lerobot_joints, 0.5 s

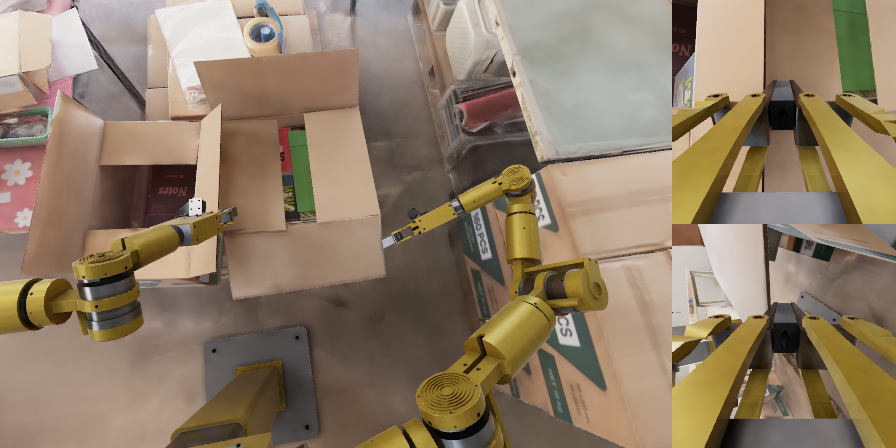R joints -72 19 78 -51 120 112 -31, 372 -455 255, -22 80 -56, 24 -51 -83, 0. L joints -14 105 8 -62 -81 73 -94, 484 -88 365, 42 -26 -87, -9 -96 25, 0. Camera 228 -247 1139, 24 -11 -96, -15 -99 8
{"right_j1.pos": -72.1, "right_j2.pos": 18.9, "right_j3.pos": 77.7, "right_j4.pos": -50.8, "right_j5.pos": 119.6, "right_j6.pos": 112.4, "right_j7.pos": -30.9, "right_grip.pos": 0, "left_j1.pos": -13.6, "left_j2.pos": 105.1, "left_j3.pos": 8.2, "left_j4.pos": -61.9, "left_j5.pos": -80.8, "left_j6.pos": 73.0, "left_j7.pos": -93.7, "left_grip.pos": 0}

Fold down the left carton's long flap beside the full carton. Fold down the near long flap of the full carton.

{"right_j1.pos": -67.4, "right_j2.pos": 18.3, "right_j3.pos": 78.0, "right_j4.pos": -51.1, "right_j5.pos": 118.6, "right_j6.pos": 115.1, "right_j7.pos": -27.5, "right_grip.pos": 0, "left_j1.pos": -16.3, "left_j2.pos": 100.3, "left_j3.pos": 7.4, "left_j4.pos": -68.0, "left_j5.pos": -81.9, "left_j6.pos": 74.1, "left_j7.pos": -94.8, "left_grip.pos": 0}
